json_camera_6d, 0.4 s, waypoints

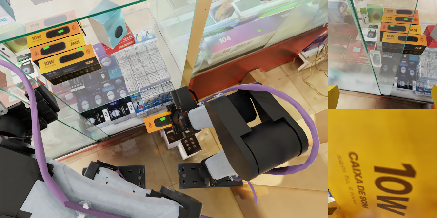R 39 37 743, -25 6 97, 30 95 2, 61. L -300 -8 363, -45 -48 75, 86 -47 21, 93. Camera 1137, 1 -35 -94
{"right": {"position": [0.039, 0.037, 0.743], "rotation": [0.920, -0.292, 0.261, 0.297, 0.955, 0.018], "gripper": 0.061}, "left": {"position": [-0.300, -0.008, 0.363], "rotation": [-0.255, -0.738, -0.625, 0.857, -0.472, 0.208], "gripper": 0.093}}

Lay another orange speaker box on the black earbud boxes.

{"right": {"position": [0.105, 0.098, 0.851], "rotation": [0.918, -0.279, 0.282, 0.277, 0.960, 0.049], "gripper": 0.021}, "left": {"position": [-0.300, -0.008, 0.363], "rotation": [-0.254, -0.738, -0.625, 0.856, -0.472, 0.209], "gripper": 0.093}}
